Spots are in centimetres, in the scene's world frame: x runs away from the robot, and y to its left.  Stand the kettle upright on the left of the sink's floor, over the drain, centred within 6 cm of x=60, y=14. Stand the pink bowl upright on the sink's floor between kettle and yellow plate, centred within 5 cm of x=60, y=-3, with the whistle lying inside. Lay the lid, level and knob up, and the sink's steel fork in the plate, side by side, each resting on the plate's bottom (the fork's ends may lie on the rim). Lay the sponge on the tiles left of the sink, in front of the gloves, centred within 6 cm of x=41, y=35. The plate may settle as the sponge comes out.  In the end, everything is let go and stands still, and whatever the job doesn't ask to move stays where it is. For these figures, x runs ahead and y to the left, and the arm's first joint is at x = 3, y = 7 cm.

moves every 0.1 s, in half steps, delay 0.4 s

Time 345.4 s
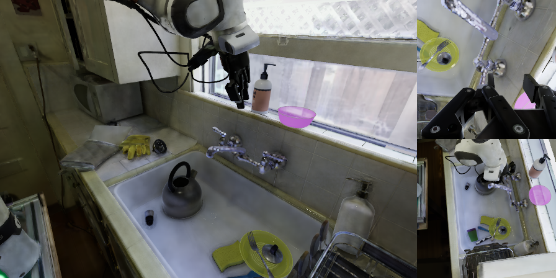C527 R529545404528594521544468584042e405462338

R615526501508520510500
R579520500506514506500
R553516497502512504500
R538514494501510503500
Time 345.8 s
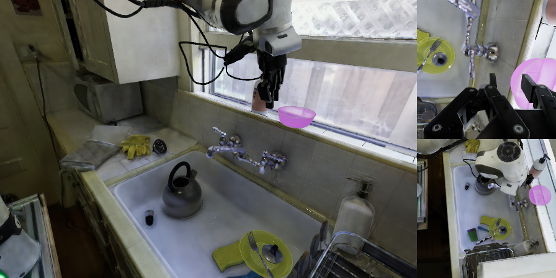C527 R550545403522595524558468575039e424472342

R531514490501510503500
R531516487499510502500
R529516486499508502500
R525512488
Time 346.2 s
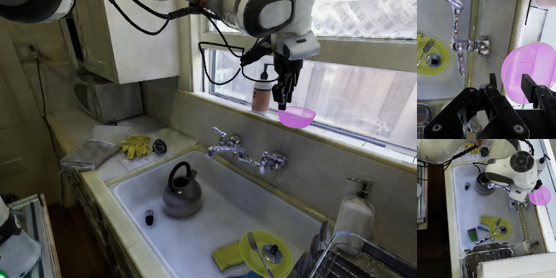C527 R558546405520594526561467572039e433480343

R516504494
R507498500
R501494503
R496494502
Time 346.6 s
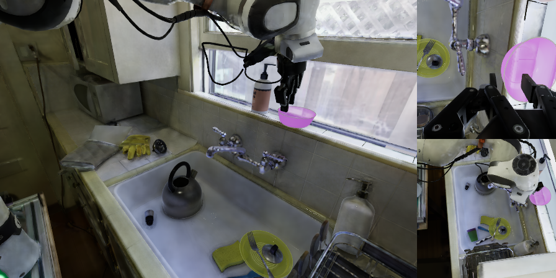C527 R561548404519595526564468570039e435482344

R494496501
R494498498
R494500498
R494500498
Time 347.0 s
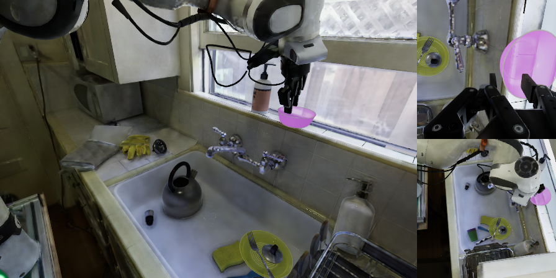C527 R563548403520595525565468569039e437484344

R494500498
R494500498
R494500498
R495500497
R495500497
R495500497
R495500497
R496500495
R498500496
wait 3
